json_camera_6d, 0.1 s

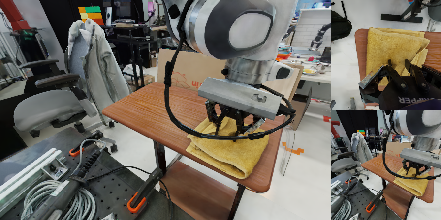R 166 66 441, -1 82 57, -82 -34 47, 44. Camera 336, -6 -84 -54
{"arm": {"position": [0.166, 0.066, 0.441], "rotation": [-0.576, 0.456, -0.678, -0.817, -0.335, 0.468], "gripper": 0.044}}

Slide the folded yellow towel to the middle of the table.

{"arm": {"position": [0.148, 0.043, 0.480], "rotation": [-0.568, 0.475, -0.672, -0.823, -0.343, 0.453], "gripper": 0.043}}
